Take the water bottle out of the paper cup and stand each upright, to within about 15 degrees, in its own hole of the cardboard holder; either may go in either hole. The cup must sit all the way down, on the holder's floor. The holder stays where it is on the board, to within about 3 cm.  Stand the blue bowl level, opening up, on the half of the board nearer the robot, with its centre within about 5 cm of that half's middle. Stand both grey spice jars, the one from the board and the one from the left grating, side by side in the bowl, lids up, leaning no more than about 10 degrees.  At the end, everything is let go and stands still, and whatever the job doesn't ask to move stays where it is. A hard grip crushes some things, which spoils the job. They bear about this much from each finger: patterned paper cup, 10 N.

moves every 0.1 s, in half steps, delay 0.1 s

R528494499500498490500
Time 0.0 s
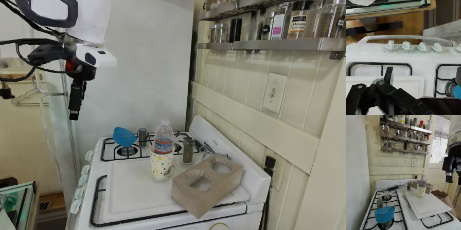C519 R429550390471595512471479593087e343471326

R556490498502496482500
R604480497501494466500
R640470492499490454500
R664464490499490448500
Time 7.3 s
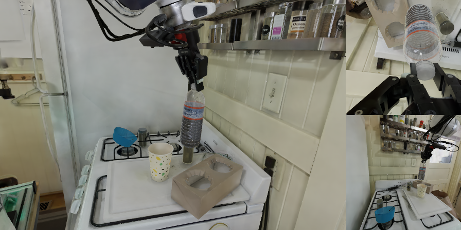C519 R522528392532594514457501590027e386460346

R654542496494494494490
R606554501496494496490
R572560504498494496490
R548536505500494496490
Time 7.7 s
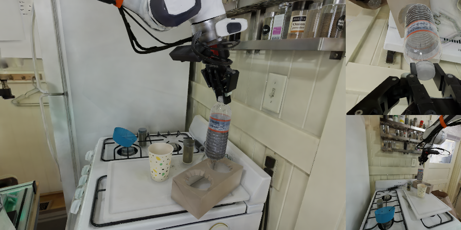C519 R540537391532594511457504590027e403463353

R536512503500494494490
R530492499502494494490
R526484499502496494490
R524484497500496494490
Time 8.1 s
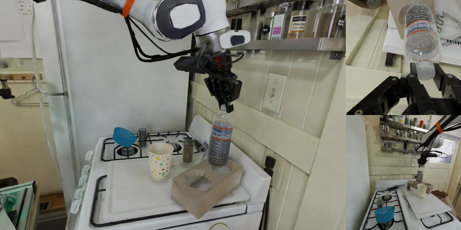C519 R542542392532594511457504590027e406464354

R524484497500496494490
R522486497500496496490
R516492500
R512498502
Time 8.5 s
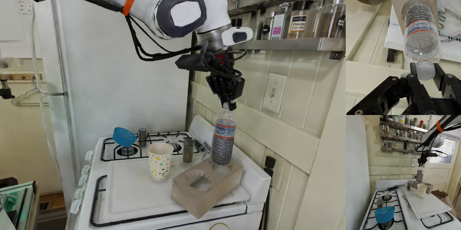C519 R544540391534593512456505590027e407464354

R506504504
R502506506
R500504506
hold
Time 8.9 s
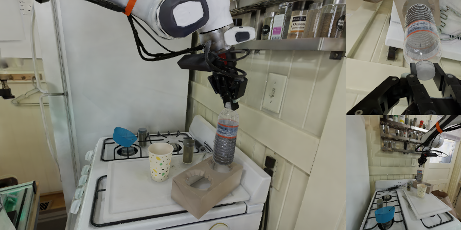C519 R546540391534593512455505589027e408465354

hold
R498498498
R496498498
R496500498
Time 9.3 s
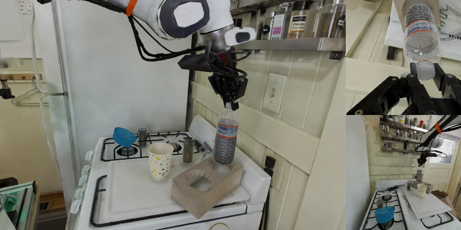C519 R546540391534593512455505589027e408465354

R496500498
R496500500
R496500500
R496500500
R496500498
R494514498
R492528498
R492552498
R494572498
R498586498
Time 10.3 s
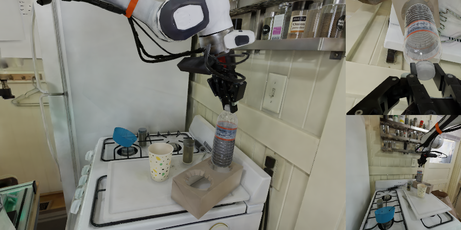C519 R545543391533594512455505589027e408465355

R500592500
R502578500
R500562500
R500548500
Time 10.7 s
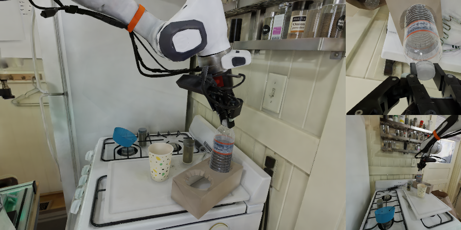C519 R545555391532594511456504590027e411466356

R500540500
R500528498
R500518498
R500510498
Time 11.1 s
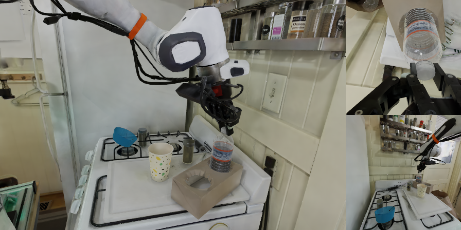C519 R545560391532594511456504590027e413467356

R500506500500496494490
R500504500500496494490
R498506498
R496504498
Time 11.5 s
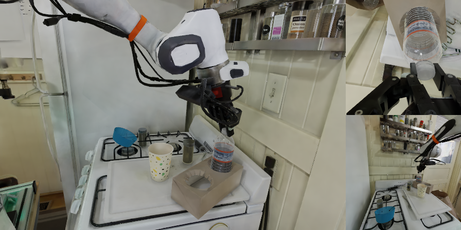C519 R545561391534593512455505589027e413467356

R494502498
R494502498
R494502498
R494502498
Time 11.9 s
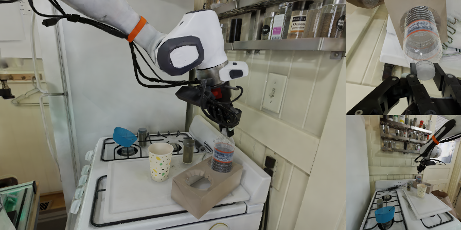C519 R545561391535593512455505589027e413467356

R496502498
hold
hold
hold
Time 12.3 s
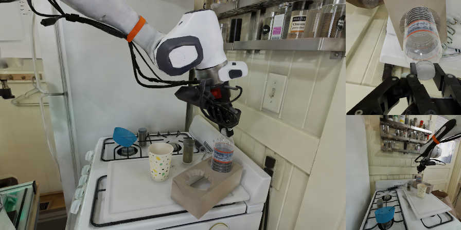C519 R545561391535593512455505589027e412467356

R498502498500500502532
R498502498500500502532
R498502500500500502532
R498500500500500502525
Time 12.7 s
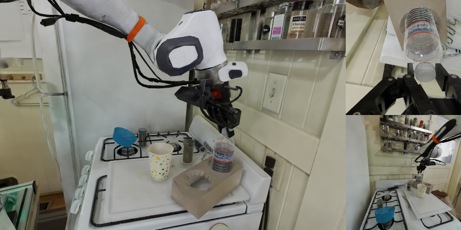C519 R545561391535593512455505589039e412467356

R500498502500500502516
R500498502500500502506
hold
hold
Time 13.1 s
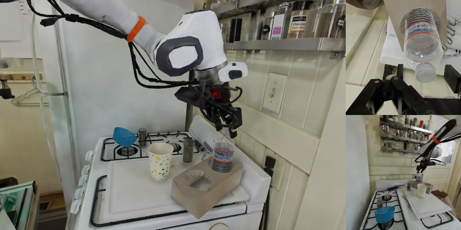C519 R545561391534593512455505589060e412467356

hold
hold
R502498502
R504498502
R504498502
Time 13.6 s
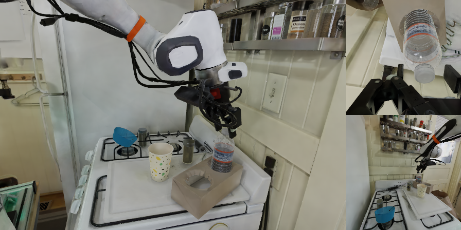C519 R544561391534593512455505589060e412467356

R494474498
R482452494
R442450494502502498518
R404458493502502496518
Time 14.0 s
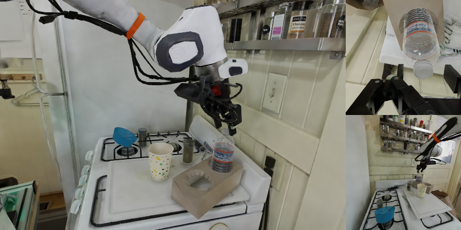C519 R544558391533593512455505589061e410466355

R362488496504504496516
R330516497504504496507
R316534497504506494500
R314540497504506492500
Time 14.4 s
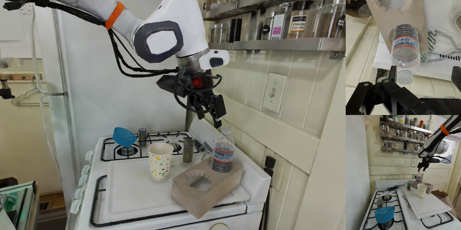C519 R528555392533593515454502589078e397462351

R314542495506508490500
R316540495506508488500
R320542495506508488500
R324546495508506488500
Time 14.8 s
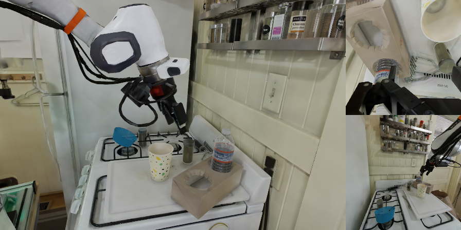C519 R503561392533593516455500589078e379460344

R350560492508506486500
R374574489508506484500
R410582488508506486500
R438584490506504486500
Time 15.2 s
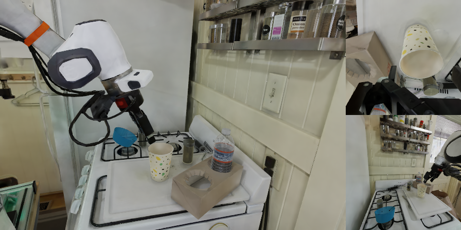C519 R483570391537591518456500590078e363462339

R466556497506504490500
R482530504506502492500
R494510510504502494500
R500502514504502494500
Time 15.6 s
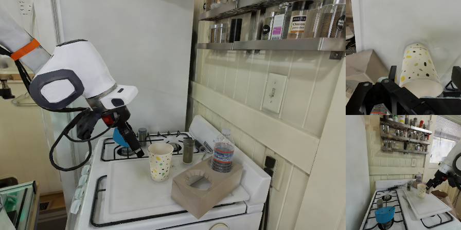C519 R477579389540590518457501590078e362462339

R500500512504502496500
R500502512504502496500
R498504510
R498504506
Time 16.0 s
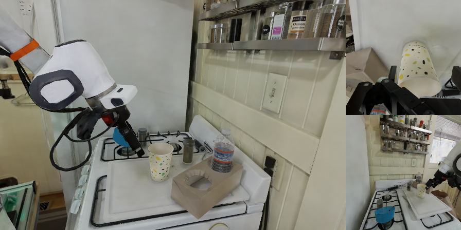C519 R477579390541589519457500590078e362462338

R500504502
hold
hold
hold
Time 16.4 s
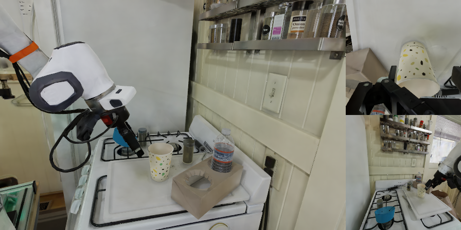C519 R477579391542589520458500591078e363462338

hold
hold
hold
R512520506502500494500
R522540511506502488500
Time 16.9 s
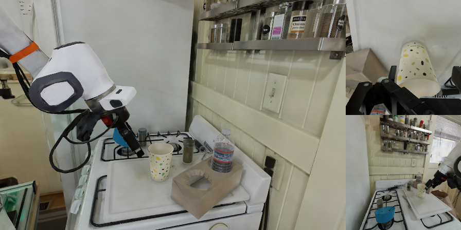C519 R477579391542589520458500591078e364461339

R532566517508502484500
R539588521508502484500
R541582521506502488500
R543572523504502490500
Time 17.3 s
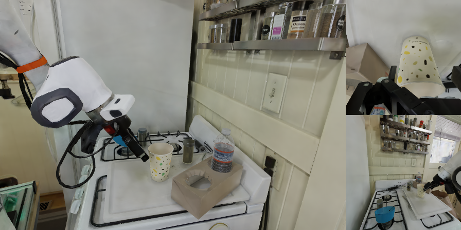C519 R481585392551583523458500591078e376460344

R543550525504502494500
R547530525504502494500
R549518523
R547510523
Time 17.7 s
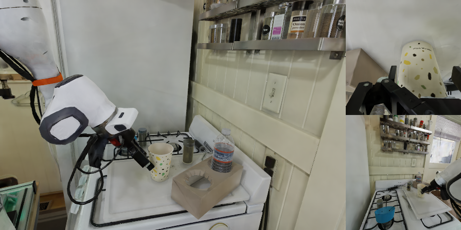C519 R485593395554580525458500591078e393461352

R547506521502502496500
R547504521
R534504515
R524506509
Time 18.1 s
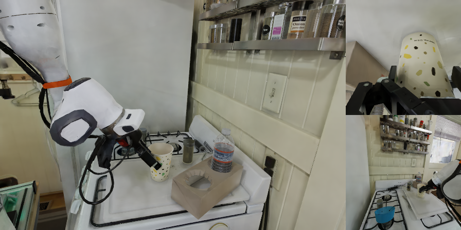C519 R491594397556579526458500591078e398462355

R516504506
R510502504
R510500504
R508498502
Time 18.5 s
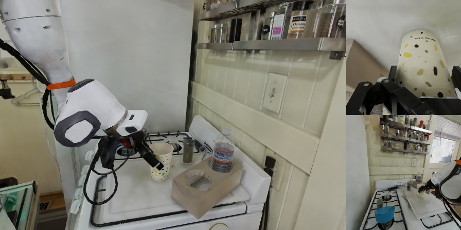C519 R492594398556579526458500591078e401463356

R508498502
R506500498
R504502496
R504502494
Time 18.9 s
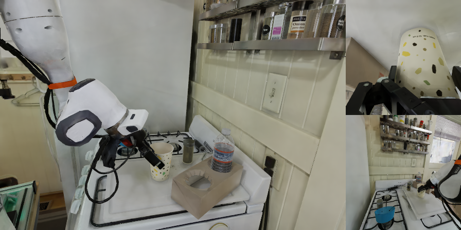C519 R493594399556579526459499591078e401463356

R502502496
hold
hold
hold
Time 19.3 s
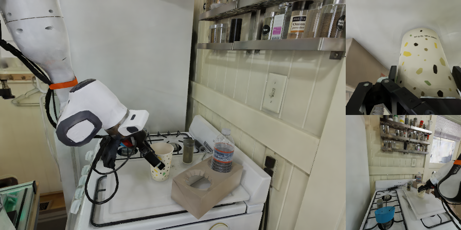C519 R493594398556579525460499592078e401463357

R500488498
R500476498
R498464498
R496452498
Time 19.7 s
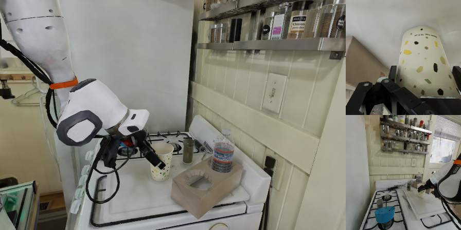C519 R494594399556579525459500591078e400463356

R494424496
R492400496
R490372494
R488356492
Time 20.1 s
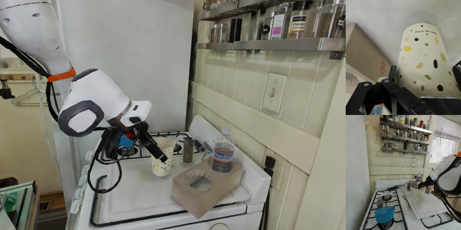C519 R495586399556579525459500591078e392461353

R505362472500504500500
R525374451500510498500
R552416425500516500500
R576456408498520500500
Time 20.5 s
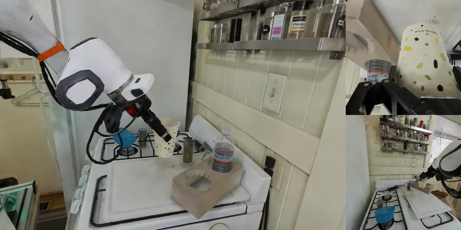C519 R499566396558578524462500592078e376460346

R591486402498522502500
R603502399498524504500
R606518407498524504500
R604526415498524504500
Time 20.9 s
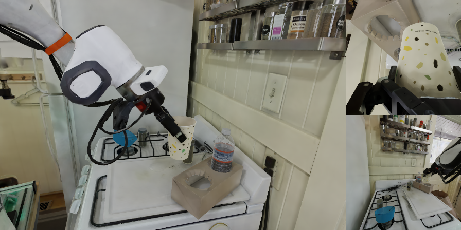C519 R511561382561577517473500596078e377460346

R580544440498516504500
R559556464500510502500
R534544489
R520528501
